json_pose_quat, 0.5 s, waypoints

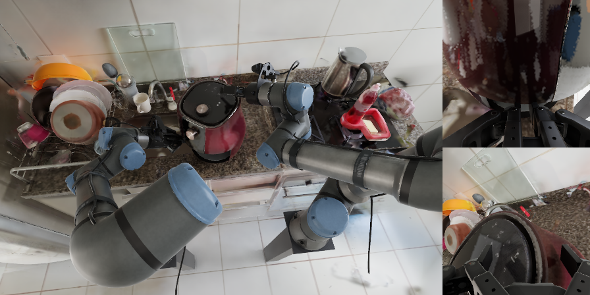R 471 -41 339, 64 59 -50, 28 -78 -56, 87. L 386 162 171, 29 -75 -59, -93 -37 0, 13. Camera -148 41 968, 51 -3 -86, -10 -99 -2
{"right": {"position": [0.471, -0.041, 0.339], "rotation": [0.332, -0.865, -0.017, -0.374], "gripper": 0.087}, "left": {"position": [0.386, 0.162, 0.171], "rotation": [0.254, 0.738, -0.503, 0.372], "gripper": 0.013}}

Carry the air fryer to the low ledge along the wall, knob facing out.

{"right": {"position": [0.495, -0.044, 0.339], "rotation": [0.347, -0.863, -0.044, -0.363], "gripper": 0.086}, "left": {"position": [0.405, 0.148, 0.175], "rotation": [0.247, 0.744, -0.486, 0.386], "gripper": 0.012}}
